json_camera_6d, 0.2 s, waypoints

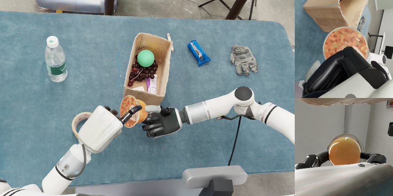R -23 43 755, -70 -36 -62, -71 32 63, 59, tips -5 91 125, -20 137 149, -16 82 75, -38 83 72, -49 78 67. L -52 63 710, 63 -10 77, 57 -61 -55, 95, tips 10 69 137, 33 154 146, 25 75 72, 42 70 77, 58 68 66. Camera 880, 15 -44 -89
{"right": {"position": [-0.023, 0.043, 0.755], "rotation": [0.025, -0.878, 0.478, -0.711, 0.320, 0.626], "gripper": 0.059, "thumb": [-0.005, 0.091, 0.125], "index": [-0.020, 0.137, 0.149], "middle": [-0.016, 0.082, 0.075], "ring": [-0.038, 0.083, 0.072], "little": [-0.049, 0.078, 0.067]}, "left": {"position": [-0.052, 0.063, 0.710], "rotation": [-0.525, -0.788, 0.321, 0.574, -0.607, -0.550], "gripper": 0.095, "thumb": [0.010, 0.069, 0.137], "index": [0.033, 0.154, 0.146], "middle": [0.025, 0.075, 0.072], "ring": [0.042, 0.070, 0.077], "little": [0.058, 0.068, 0.066]}}

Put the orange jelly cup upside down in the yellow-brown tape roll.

{"right": {"position": [-0.023, 0.043, 0.755], "rotation": [0.026, -0.877, 0.480, -0.711, 0.321, 0.626], "gripper": 0.013, "thumb": [-0.005, 0.090, 0.126], "index": [-0.020, 0.137, 0.149], "middle": [-0.016, 0.082, 0.075], "ring": [-0.038, 0.083, 0.072], "little": [-0.049, 0.078, 0.067]}, "left": {"position": [-0.052, 0.054, 0.719], "rotation": [-0.531, -0.786, 0.316, 0.567, -0.607, -0.558], "gripper": 0.101, "thumb": [0.010, 0.070, 0.136], "index": [0.033, 0.154, 0.146], "middle": [0.025, 0.075, 0.072], "ring": [0.042, 0.070, 0.077], "little": [0.058, 0.068, 0.066]}}
